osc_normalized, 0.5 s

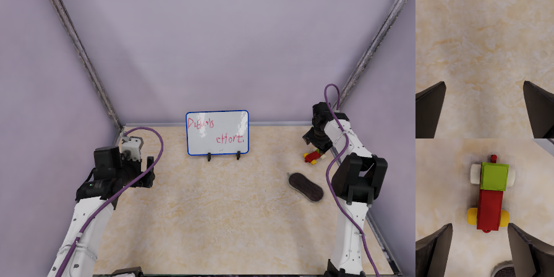R 530 -425 87, 29 -46 -84, -83 -55 1, 61. L 328 319 195, 75 -12 -65, -16 -99 0, 87. Camera -46 72 813, 66 1 -75, 0 -100 -1

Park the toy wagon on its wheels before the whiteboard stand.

[-0.001, 0.000, 0.000, 0.004, 0.002, 0.003, -0.41, 0.000, 0.000, 0.000, 0.000, 0.000, 0.000, -1.00]
